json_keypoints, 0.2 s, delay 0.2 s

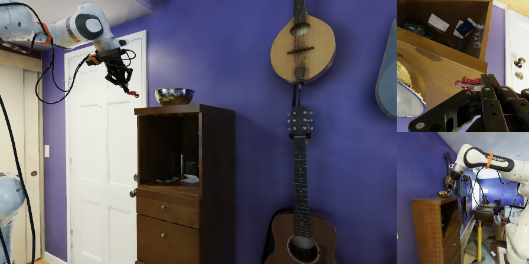R 495 93 678, 53 3 -85, -38 90 -21, 2. Camera -151 -720 494, 84 55 -1, 55 -84 0
{"arm": {"points": [431.8, 89.4, 779.2, 499.7, 82.9, 679.9, 491.1, 103.1, 675.2]}}

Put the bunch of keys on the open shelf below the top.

{"arm": {"points": [398.4, 59.3, 641.3, 467.8, 54.8, 543.1, 462.0, 74.1, 540.2]}}
